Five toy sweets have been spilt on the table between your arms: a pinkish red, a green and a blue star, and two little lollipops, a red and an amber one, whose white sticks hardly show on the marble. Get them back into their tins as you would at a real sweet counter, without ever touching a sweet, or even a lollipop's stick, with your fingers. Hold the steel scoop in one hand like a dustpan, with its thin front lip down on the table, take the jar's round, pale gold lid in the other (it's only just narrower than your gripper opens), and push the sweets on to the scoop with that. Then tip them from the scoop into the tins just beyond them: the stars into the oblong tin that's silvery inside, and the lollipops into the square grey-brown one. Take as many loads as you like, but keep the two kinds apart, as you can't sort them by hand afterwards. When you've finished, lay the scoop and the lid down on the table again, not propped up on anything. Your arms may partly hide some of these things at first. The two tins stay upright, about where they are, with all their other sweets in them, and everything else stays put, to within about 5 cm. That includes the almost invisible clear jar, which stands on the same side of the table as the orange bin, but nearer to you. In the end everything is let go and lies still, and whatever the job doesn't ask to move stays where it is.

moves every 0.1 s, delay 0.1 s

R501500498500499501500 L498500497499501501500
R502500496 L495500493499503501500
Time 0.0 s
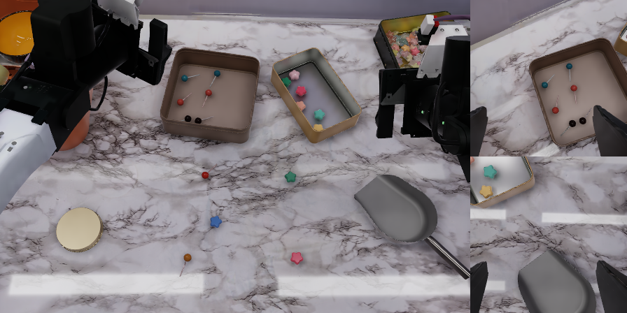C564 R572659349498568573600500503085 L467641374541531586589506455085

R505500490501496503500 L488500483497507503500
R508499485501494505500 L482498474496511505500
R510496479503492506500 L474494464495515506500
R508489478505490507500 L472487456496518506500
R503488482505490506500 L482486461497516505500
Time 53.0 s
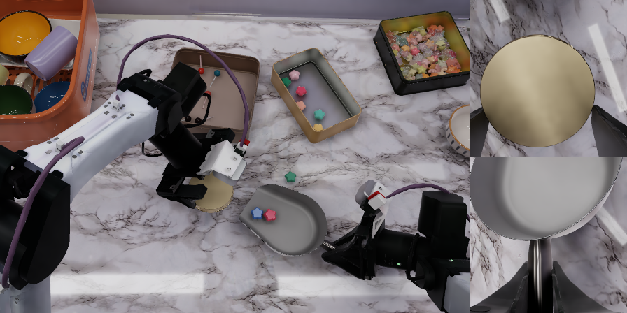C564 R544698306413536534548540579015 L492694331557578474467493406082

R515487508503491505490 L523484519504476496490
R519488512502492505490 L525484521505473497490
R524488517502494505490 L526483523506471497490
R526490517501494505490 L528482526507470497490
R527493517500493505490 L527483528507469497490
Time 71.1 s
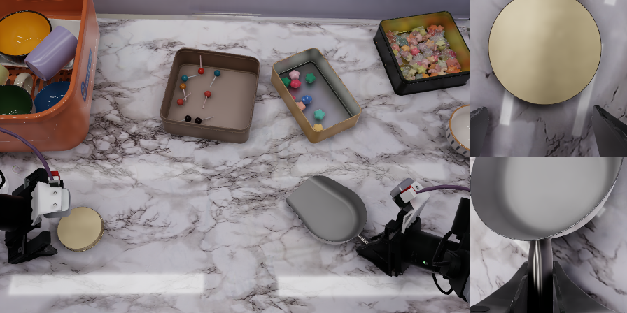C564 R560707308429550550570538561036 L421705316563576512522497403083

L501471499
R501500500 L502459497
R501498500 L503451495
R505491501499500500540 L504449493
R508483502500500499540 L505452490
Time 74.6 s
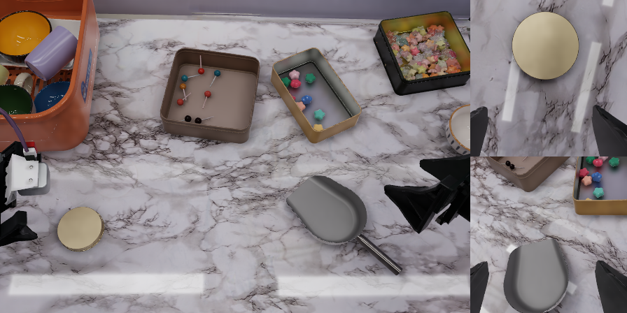C564 R568658323438518576578526557084 L421682315563576512522497403083

R503490504504503498500
R502494503502502498500
R501498501
hold
R500503500
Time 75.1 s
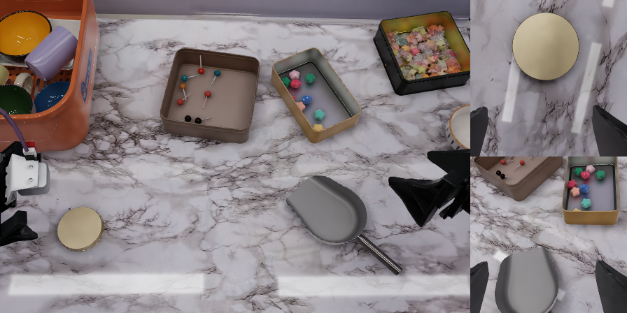C564 R569655325441516579580521556084 L421681316564576513522497403083

R499505499
R499505499
R499504499
R500504499
R500503499
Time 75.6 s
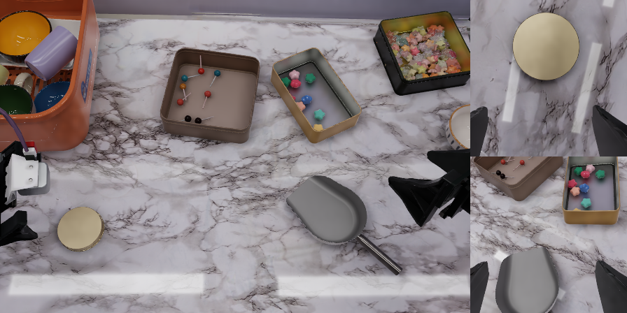C564 R568655324441517579580522556084 L421682316563576513522498403083

R500502500
hold
hold
hold
hold
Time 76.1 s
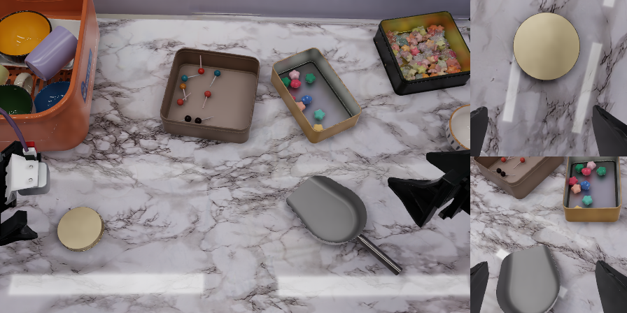C564 R569656324441517579580522555084 L421682316563576513522498403083

hold
hold
hold
hold
hold
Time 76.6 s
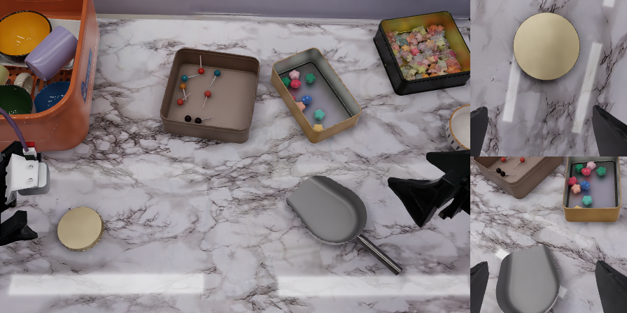C564 R569656324441517579580522556084 L421682316563576513522498403083

hold
hold
hold
hold
hold
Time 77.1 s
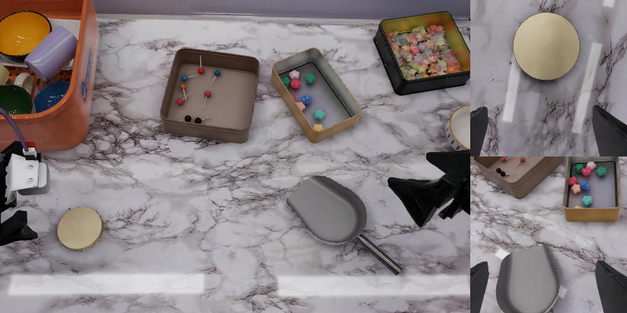C564 R569656324441517579580522556084 L421682316563576513522498403083

done
